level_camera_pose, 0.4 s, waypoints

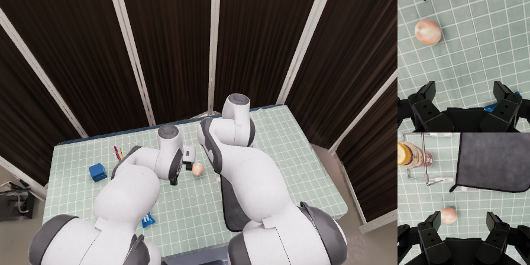R 99 913 522, -8 100 -5, 16 -4 -99, 68. L -108 985 464, 0 100 1, -6 1 -100, 85. Camera 1160, -1 82 57, 100 1 0
R525728380492600495516496401068 L473746366500600501494501400085

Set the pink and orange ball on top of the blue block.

R533721377500600500512500401068 L484753378501600500507500400085
